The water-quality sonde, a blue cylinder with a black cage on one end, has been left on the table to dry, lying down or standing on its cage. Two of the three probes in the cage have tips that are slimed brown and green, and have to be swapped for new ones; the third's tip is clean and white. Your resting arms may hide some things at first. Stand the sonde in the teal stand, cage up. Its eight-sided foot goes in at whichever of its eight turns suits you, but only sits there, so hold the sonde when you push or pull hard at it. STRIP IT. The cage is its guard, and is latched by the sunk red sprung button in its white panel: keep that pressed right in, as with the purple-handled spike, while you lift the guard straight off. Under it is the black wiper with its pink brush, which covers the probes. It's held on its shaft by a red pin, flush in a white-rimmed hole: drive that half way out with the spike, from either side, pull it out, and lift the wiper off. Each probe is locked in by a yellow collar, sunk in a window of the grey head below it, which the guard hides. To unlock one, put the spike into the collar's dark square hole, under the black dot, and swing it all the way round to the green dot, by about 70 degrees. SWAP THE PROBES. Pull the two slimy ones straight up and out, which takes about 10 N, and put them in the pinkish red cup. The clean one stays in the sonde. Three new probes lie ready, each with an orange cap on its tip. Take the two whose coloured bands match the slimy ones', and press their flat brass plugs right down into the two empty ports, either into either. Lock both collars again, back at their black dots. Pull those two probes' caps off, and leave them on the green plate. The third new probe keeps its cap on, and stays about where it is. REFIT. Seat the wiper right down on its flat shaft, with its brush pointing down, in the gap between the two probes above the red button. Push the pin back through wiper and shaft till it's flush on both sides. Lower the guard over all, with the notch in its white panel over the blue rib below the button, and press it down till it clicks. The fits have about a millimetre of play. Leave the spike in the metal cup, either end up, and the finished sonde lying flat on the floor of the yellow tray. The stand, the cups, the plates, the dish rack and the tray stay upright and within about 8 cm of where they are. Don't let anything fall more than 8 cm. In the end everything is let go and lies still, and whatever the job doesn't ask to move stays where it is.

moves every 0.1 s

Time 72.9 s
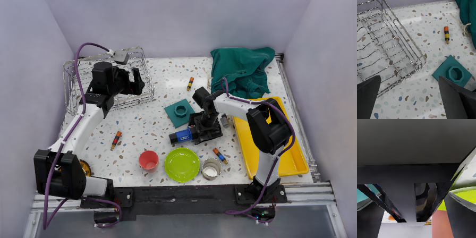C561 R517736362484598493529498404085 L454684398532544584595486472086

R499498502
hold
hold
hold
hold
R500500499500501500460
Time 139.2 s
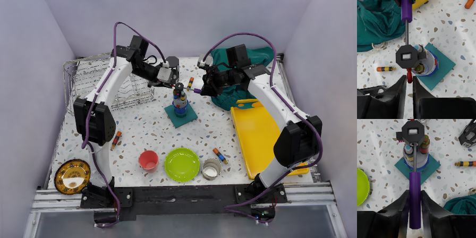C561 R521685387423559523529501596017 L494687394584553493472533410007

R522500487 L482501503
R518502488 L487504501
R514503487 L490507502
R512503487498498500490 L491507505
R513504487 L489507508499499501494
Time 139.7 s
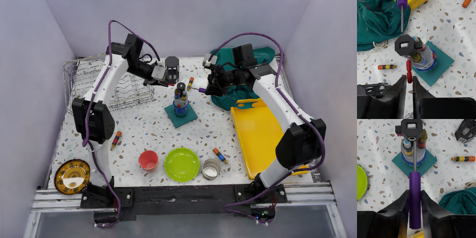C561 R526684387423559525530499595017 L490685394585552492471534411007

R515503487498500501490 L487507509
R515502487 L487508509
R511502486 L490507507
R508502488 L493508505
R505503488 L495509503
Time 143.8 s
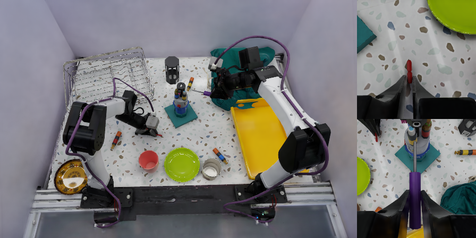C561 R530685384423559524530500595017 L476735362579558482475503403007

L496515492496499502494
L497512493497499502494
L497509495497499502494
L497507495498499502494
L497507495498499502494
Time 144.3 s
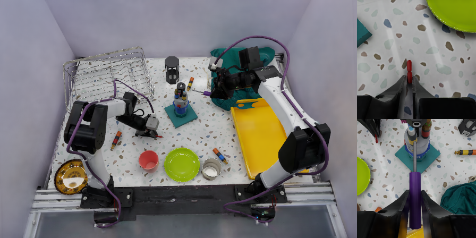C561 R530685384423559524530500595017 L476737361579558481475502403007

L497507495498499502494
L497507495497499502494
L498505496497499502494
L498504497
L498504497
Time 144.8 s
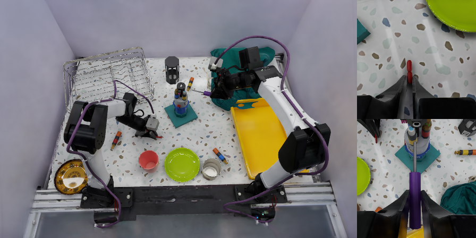C561 R530685384423559524530500595017 L475738360579558481476501403007

L498504497
L498504497
L498504497
L498504497
L498504497499500501523
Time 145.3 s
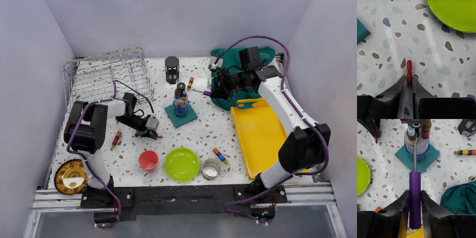C561 R530685384423559524530500595017 L475738360579558481476501403007

L498504497499500501523
L498504497499500502521
L498504495
L498504495498501502500
L498504495
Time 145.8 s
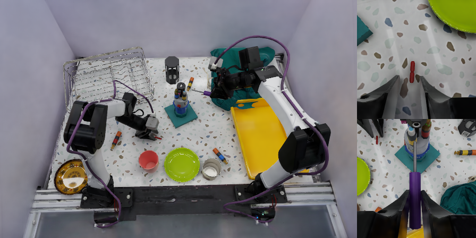C561 R530685384423559524530500595017 L475738361580557482477501403028

L498504495
R502494498502495507490 L496492491495499506500
R505488497503490513490 L494480487490497510500
R509484496504487517490 L496467488488494515500
R510483494505484520490 L498454494489492519500
R509484491504484520490 L507442505495490519500
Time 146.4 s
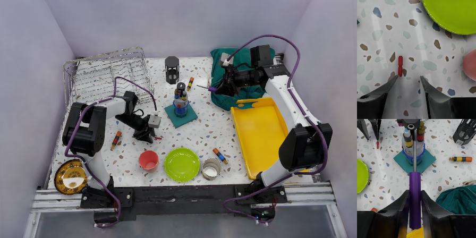C561 R536681386415548522525500597017 L473734357571566478484485403029

R509484488503484520490 L513434514499489518500
R506486487502487516490 L512444512501489514500
R506486487501488516490 L512446511501488512500
R507486488501489516490 L512447509502487512500
R508487489500490516490 L514444511504488510500
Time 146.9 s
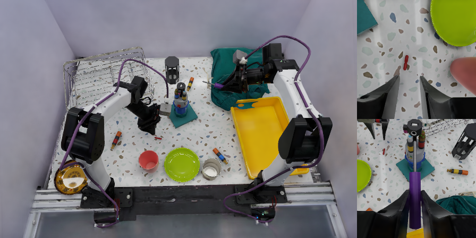C561 R541678388407534515515498599017 L476720361558580483500479402029

R510489492499492515490 L518438514507487508527
R508490493499494514490 L517436513508486507527
R505490493498495512490 L515439511508486506520
R502492493498497509490 L517437512509485505500
R499494493497498507490 L518437512510483504500
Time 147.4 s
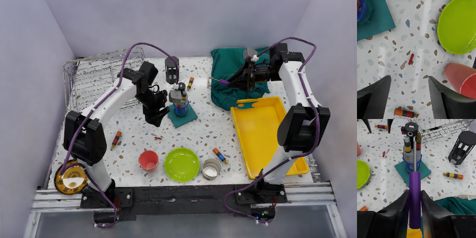C561 R546676390404526512511496599017 L481705366548587495518484403055

R497495493496498505490 L517441511510484502500
R496495493496499505490 L520444515511483500500
R496495493496499505490 L520447517511481500500
R496497491496499506490 L519455517510484498500
R496497491496499505490 L520462518511482498500
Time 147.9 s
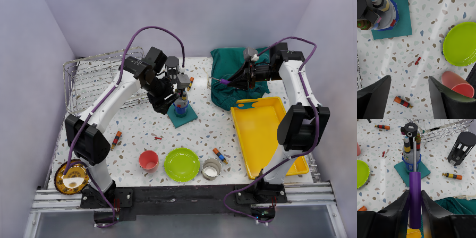C561 R546676391404526512511496599017 L486690372542590512538495407055

R496497491496499505490 L518467519512480497500
R496497491496499505490 L519469521513477496500
R496497491496499505490 L522467523516476495500
R497498492496499504490 L522468525517475492500
R498500493496499503490 L523468527518475491500
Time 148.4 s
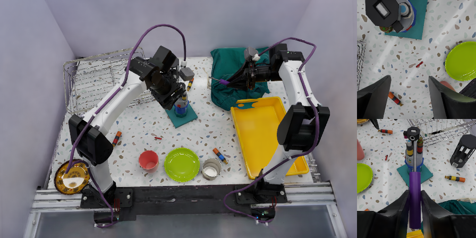C561 R545675389403523511511499599017 L489688376532590529560504420055

R499500496 L523468528518475489500
R500501498 L523469528519475488500
L524470528519475486500
R501502501 L524472527519475485500
R501502502 L523474526518475484500
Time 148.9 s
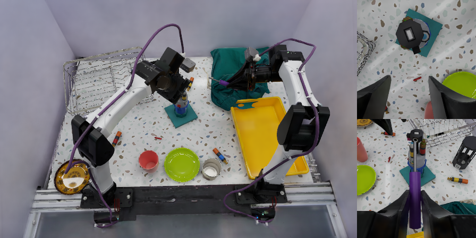C561 R545675388403522510510500600017 L493687382525584548581509442055

R501502502 L521473524518476483500
R501502502 L519471521516482485500
R501502502 L518470519516485485500
R500501502 L517468518516486485500
L517470517516486485500
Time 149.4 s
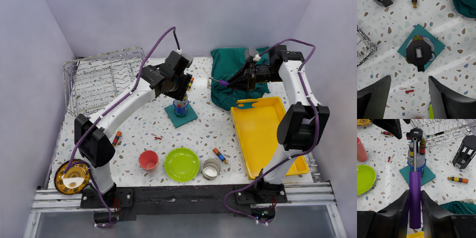C561 R545675389403522510510500600017 L496687387518578560592508462055

L516470513514490486500
L516470510513492487500
L516472508512493487500
L515473507512494488500
L514472506511496489500
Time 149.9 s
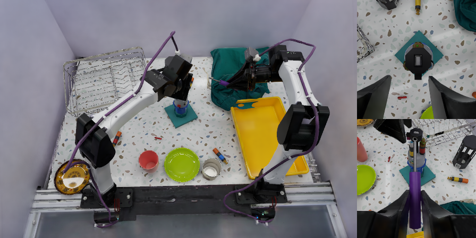C561 R545675389403522510510500600017 L497689388515574565596505471055

L513469506511498490500
L512466506511499491500
L511467505510500491500
L511467504510500492500
L511468504510501492500
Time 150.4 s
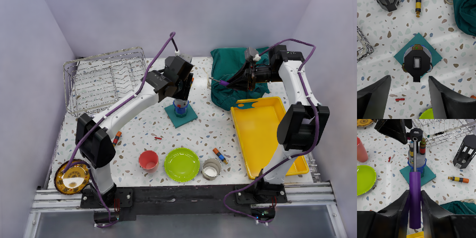C561 R545675389403522510510501599017 L498689389514573567596505474055

L510469504509501492500
L507472503507501493500
L503478503505500495500
L501488503503500497500
L501495502
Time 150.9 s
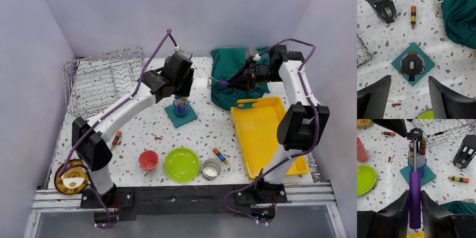C561 R545675389403522510510501599017 L501681390520566572596500474055

hold
hold
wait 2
L503504506
L505506510
L507509512500501500500
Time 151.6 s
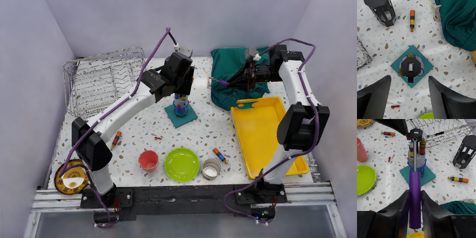C561 R545675389403522510510501599017 L501679390521565573596499474055

L507515510
L506522509498501502500
L504524509497501503500
L503526509497501503500
L502528510496501504500
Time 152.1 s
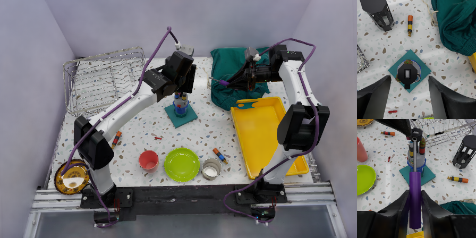C561 R545675389403522510510500599017 L503679393522563575596498474055

L501529510496501504500
L500529508495501504500
L500526506496501504500
L500523504496501504500
L500521503496501504500
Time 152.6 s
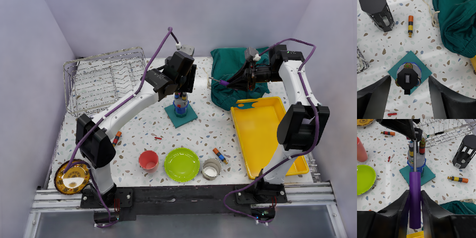C561 R545675389403522510510500599017 L504681394521563575597498474055

L500522503496501504500
L500522503496501504500
L500519503496501504500
L499513501497501502500
L498507500
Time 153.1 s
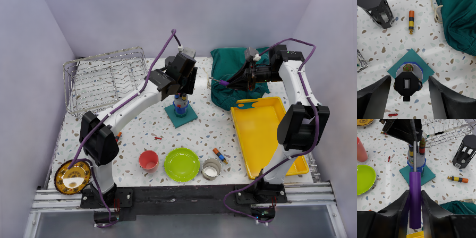C561 R545675389403522510510500599017 L504686396520566572597500474055

L498501498
L499500498
L499500498
L499499498
L499499498
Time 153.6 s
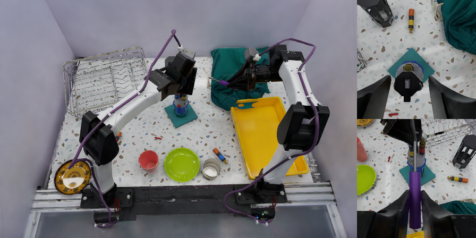C561 R545675389403522510510500599017 L504687395520567572596500473055

L499497499
L499496499
L500495500
L500495500
L500496500
L500495500
L500496500
L500496500
L500496500
L500497500
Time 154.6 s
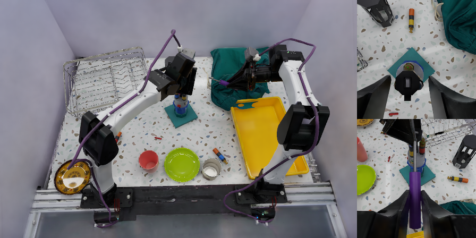C561 R545675389403522510510500599017 L503687395520567572596500473055

hold
hold
hold
L500500500500500500460
L500500500500500500460
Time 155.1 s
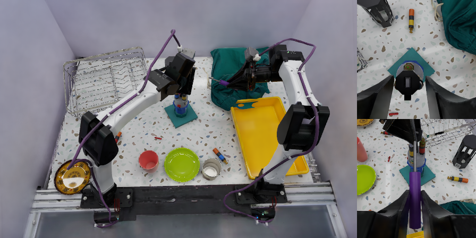C561 R545675389403522510510500599017 L503687395520567572596500473040

L500500500500500500460
L500500500500500500467
L500500500500500500467
L501500500500500500467
L498497499499500501490
L495493497498500502490
L494488496498500502490
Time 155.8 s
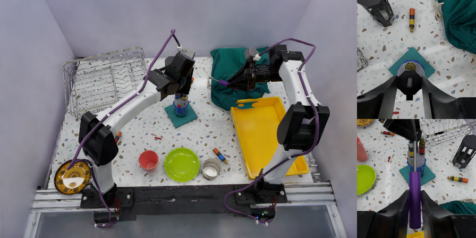C561 R545675389403522510510500599017 L503686395520567572596500473034

L495482497498500502490
L498475500500500501490
L501470503501500500490
L501482503
L500498502498500503490
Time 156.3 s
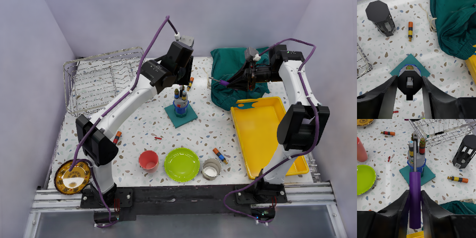C561 R545675389403522510510500599017 L503671395523562575596497473034

L499516500495500505490
L499520500495500506490
L500517502496500505490
L501515503496500504490
L501514503497500503490
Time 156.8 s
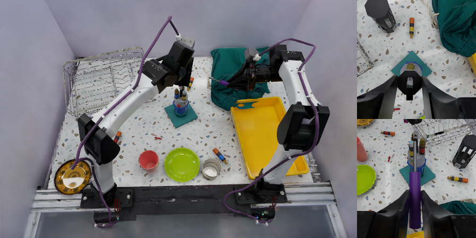C561 R545675389403522510510500599017 L503674395521565573596499473034

L500508502
hold
L499498500
L499498500
L499498500
L499498500
L499498500
L500498499
L500498499
L500498499
L500498499
L500498499
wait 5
L493495487500494502490
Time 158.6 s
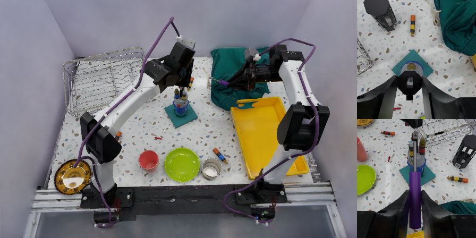C561 R545675389403522510510500599017 L503676395520566572596500474034

L487492474499488504490
L483491469499486506490
L481494463498482504490
L480497462497479503490
L478508469495476499490
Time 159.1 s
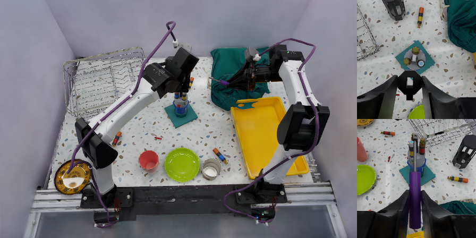C561 R545675389403522510510500599017 L500673386510567573599502485034

L477518475493475497490
L474531483492474496490
L472538488492473496490
L470542491492473497490
L469542494493472497490
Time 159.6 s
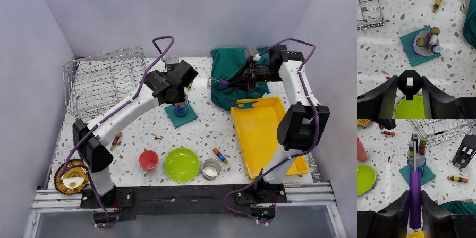C561 R545675389403522510510500599017 L492684378494575566599496513034

L466541497495471497490
L465540496495470497490
L465539496497470498490
L467537497498470498490
L467538497499471499490
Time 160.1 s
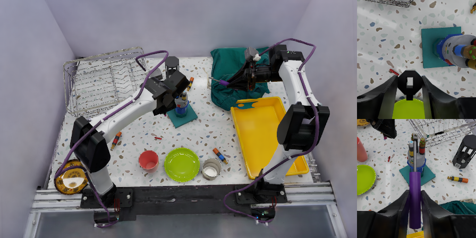C561 R545675389403522510510500599017 L481700375478581555590495544034

L467538498499471499490
L467538499500471500490
L467538499501470500490
L476527500502478501490
L475530499501478503490
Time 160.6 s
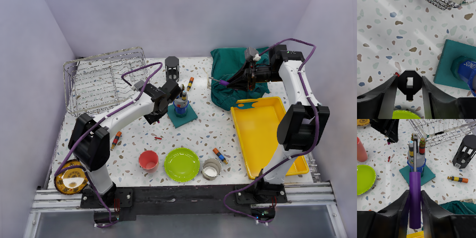C561 R545675389403522510510500599017 L472712373467583544573492568034

L474533499501477504490
L476529499500481505490
L472537498499480506490
L472539497498480507490
L474535497498483507490
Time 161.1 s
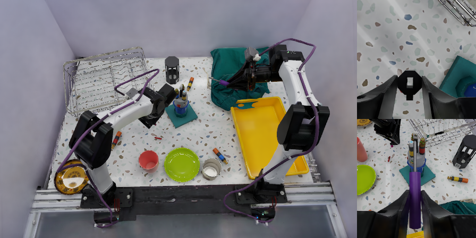C561 R545675389403522510510500599017 L466721373459584537556491582034

L476535497498485508490
L479532497499488508490
L480531497499490508490
L481527497498492508490
L483524496497494508490
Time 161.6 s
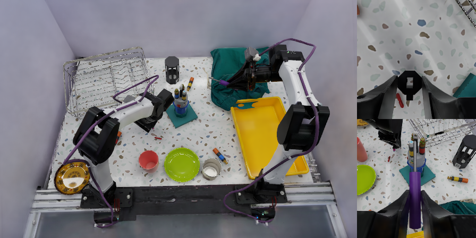C561 R545675389403522510510500599017 L462730373455583532546491588034

L485521495496496508490
L485521493495498509490
L484521492495498510490
L484521491494499510490
L484520491494499510490
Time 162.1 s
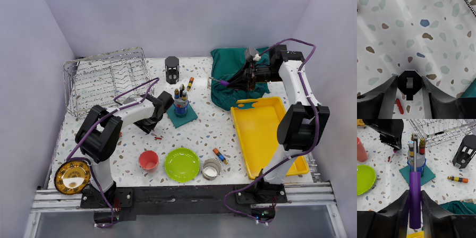C561 R545675389403522510510500599017 L462734372454583531545492589034

L484519491494499510490
L484516492495499509490
L484514492495499509490
L485512493495499509490
L485510493496499509490
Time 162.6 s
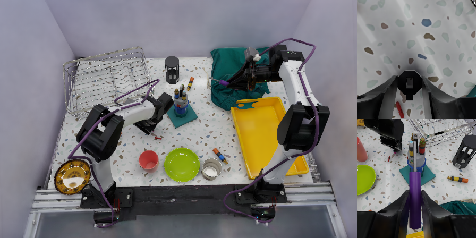C561 R545675389403522510510500599017 L462735372454583531545492589034

L485510493495499509490
L485510493495499509490
L486509493495499508490
L489505493497500506490
L493501494498500504490
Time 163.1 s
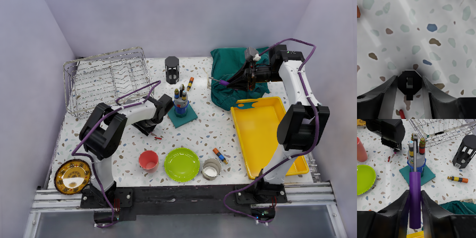C561 R545675389403522510510500599017 L459738372449581529545497589034

L495502495498500503490
L497502495
L499502496
L500502497
L500502497
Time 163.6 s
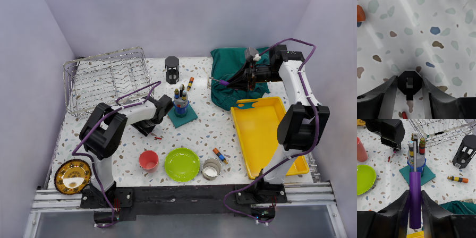C561 R545675389403522510510500599017 L458737371447580528545498589034

L500502498
L500502498
L500502498
L500502498
L500502498
L500502498
L500502498
L500502498499500499529
L501502498499500499529
L501502498499500499527
L504498503
L505498505502500497500
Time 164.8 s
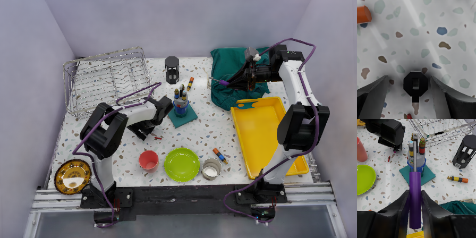C561 R545675389403522510510500599017 L457738369446580526545502589062

L505498505502500497500
L505498505502500497500
L502481499498500499500
L498463493495501501500
L500450493493503499500
L502441497494506498500
L504447500491511495500
L503457500487515493500
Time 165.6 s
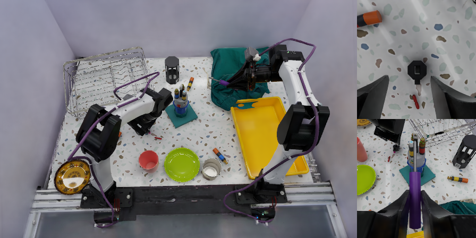C561 R545675389403522510510500599017 L458728368449583521548508587062

L501468498484518492500
L501472497483520492500
L502472497484521491500
L504470499485522490500
L504470499486522489524
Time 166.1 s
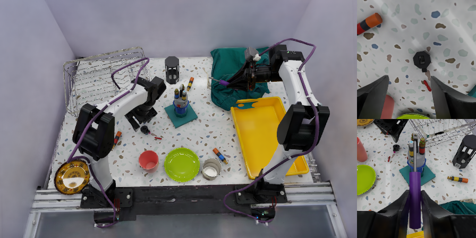C561 R545675389403522510510500599017 L458721368462592511567519571064

L503471499487523488524
L503473498488523488518
L503474498489524488500
L503474499490524487500
L503474500491524486500
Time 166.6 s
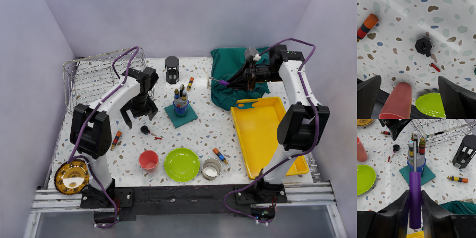C561 R545675389403522510510500599017 L458716367476597504583518552085

L503475500492524486500
L503476500493525485500
L505477500495525485500
L505479501496525485500
L506479502498525484500
